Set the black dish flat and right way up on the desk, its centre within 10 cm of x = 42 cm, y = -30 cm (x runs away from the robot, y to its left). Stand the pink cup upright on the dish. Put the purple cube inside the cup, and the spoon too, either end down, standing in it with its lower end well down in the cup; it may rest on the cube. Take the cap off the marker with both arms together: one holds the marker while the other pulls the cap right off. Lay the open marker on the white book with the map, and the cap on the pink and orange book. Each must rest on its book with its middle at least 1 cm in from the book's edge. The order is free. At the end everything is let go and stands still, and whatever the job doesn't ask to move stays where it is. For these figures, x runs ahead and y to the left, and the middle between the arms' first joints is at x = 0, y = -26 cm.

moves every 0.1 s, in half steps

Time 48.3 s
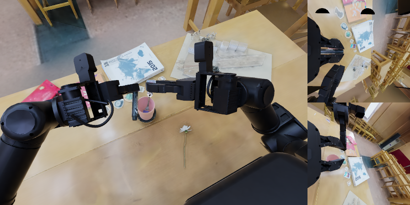C565 R498625326428556541569554548046e606638282 L483631327541573554587451501019e417603220

R473490492489520499500e452506513 L482500538494478489490
R465488481488518501500 L482502538496478489490
R477490487495508502500 L490502522498488495490
R482492492496506500500e480494515 L492500516498490495490
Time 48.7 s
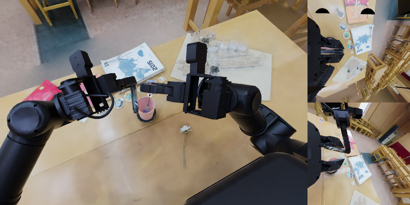C565 R494624323433559544574557537046e598639283 L480632333538573557584447513019e418605221

R486494498494512499500e479492521 L490500522498488495490
R483494494496510500500 L491500520498488495490
R485494495496508500500 L492500516498490495490
R486494496496506500500e483492518 L494500513498492495490
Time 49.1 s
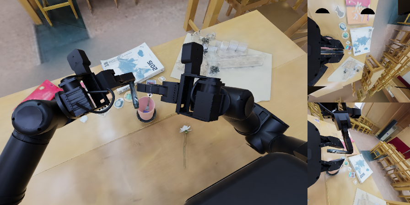C565 R491623322436561546576558529046e594639286 L478632336536572559581444520019e419606222

R486494498496506500500e494484528 L494500513497492496490
R491496500499506497500 L493498514497492496490
R490496498498506499500 L493498514500494496490
R496496500e515466544 L496498509
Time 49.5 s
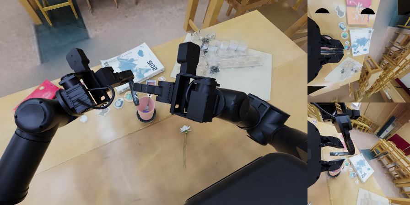C565 R489623322438563547578558524046e595634292 L477632339535572560579443524019e420606223

R497496501e510478527 L498498504
R499496502
hold
R501496503
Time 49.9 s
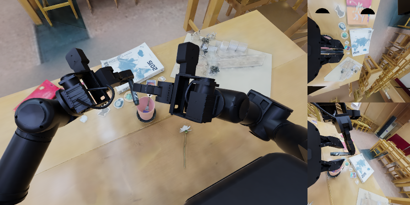C565 R489623322438563547578558524046e596632294 L477632339535572560578443524019e420607223

R501496503
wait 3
R494510499
R487522499
R477540492
R471550486e495508491
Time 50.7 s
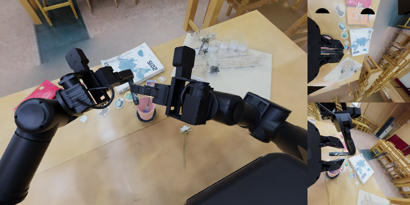C565 R486626322438562549577558524046e595633293 L477632339535572560578443524019e420607223

R481538489e498500499
R488526492
R488518497
R492514494500500500460
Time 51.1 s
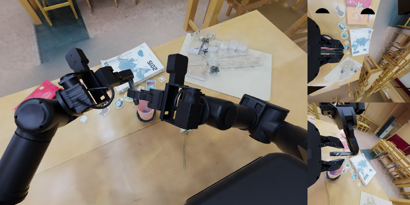C565 R483631321438562548578558525042e595634292 L477632339535572560578443524019e420607223

R496510494498500499460
R499504497498500499463
R497504496498500499481
R497502496498500499482
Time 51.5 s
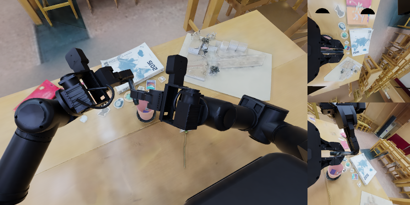C565 R483632321439563548578558524019e595634292 L477632339535572560578443524019e420607223

R497502496500500500482
R498502495 L498500504
R499502493 L498500510
R501502489e507492510 L495500520
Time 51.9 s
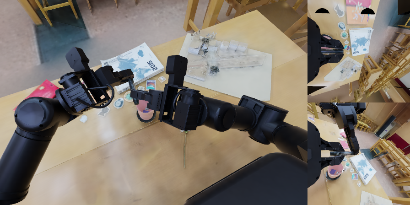C565 R483632321439562549578558523019e595634292 L477632340535572559578443523019e421606224

R501502485e507492510 L490500526
R499500479 L485498526
R500500482 L488498521
R502502492 L498498514
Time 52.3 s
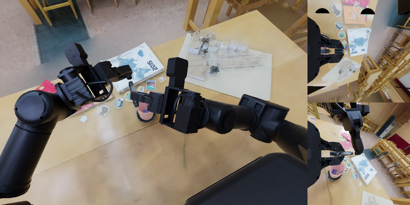C565 R483632319439562548578558524019e595633293 L475632344535572560578442524019e422606227

R502502490 L498500514
R503500493 L493504514
R505500494e505492509 L493504514
R504500495e507490510 L493504510
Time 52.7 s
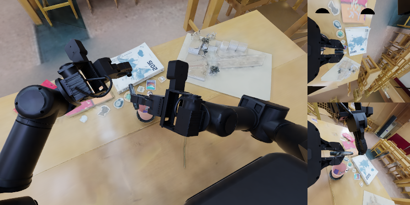C565 R484632317439563548578558524019e596633293 L475632347535572560578442524019e423605230

R504498500 L496504505
R501498503 L497504501
R503498504 L498504499
R503498504 L498504499
R503498504 L498504499
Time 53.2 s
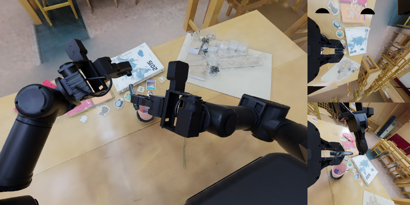C565 R484632316439563548578558524019e596633294 L475632347535572560578442524019e423605230

R503498504 L496504500
L497502501
hold
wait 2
R512500508501498498490 L491506500498498504490
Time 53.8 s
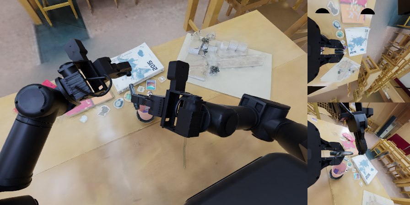C565 R484632317439563548578558524019e597632294 L474632347534572560579443524019e423604230

R525500514503498495490 L484514501497498505490
R541498530506498492490 L475520502497498507490
R551498537507496490490 L471526502496496509490
R544500558510496489490 L463530503495496511490
